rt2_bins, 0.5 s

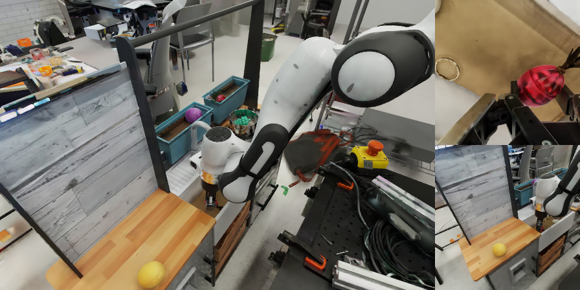R 653 57 -57, 12 0 -99, -61 79 -7, 47. Camera 299 471 686, 46 -60 -65, -79 -61 0

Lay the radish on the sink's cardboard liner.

0 129 128 123 128 127 128 234
